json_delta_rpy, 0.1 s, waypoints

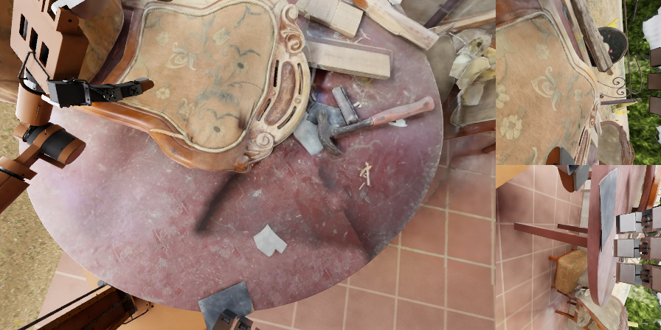R 238 -153 1, 39 29 -87, -92 17 -36, 68, tips -133 -45 138, -171 -124 132, -147 -153 130, -123 -179 117. L 402 435 190, 55 4 -83, 53 75 39, 121, tips -132 38 143, -216 178 107, -191 209 105, -161 232 94. Camera 433 63 565, 11 18 -98, 87 -50 1

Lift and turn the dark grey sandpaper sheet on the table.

{"right": {"position": {"x": 3.8, "y": 6.5, "z": -0.8}, "rotation": {"roll": 0.7, "pitch": -2.1, "yaw": -0.9}, "thumb": {"thumb_x": 0.0, "thumb_y": 0.1, "thumb_z": 0.1}, "middle": {"middle_x": -0.5, "middle_y": -0.4, "middle_z": -0.1}, "ring": {"ring_x": 0.2, "ring_y": 0.2, "ring_z": 0.1}}, "left": {"position": {"x": 0.1, "y": 0.0, "z": 0.2}, "thumb": {"thumb_x": 0.0, "thumb_y": -0.1, "thumb_z": 0.1}, "index": {"index_x": 0.6, "index_y": -0.4, "index_z": 0.6}, "middle": {"middle_x": 0.3, "middle_y": -0.2, "middle_z": 0.3}, "ring": {"ring_x": 0.7, "ring_y": -0.6, "ring_z": 0.7}}}
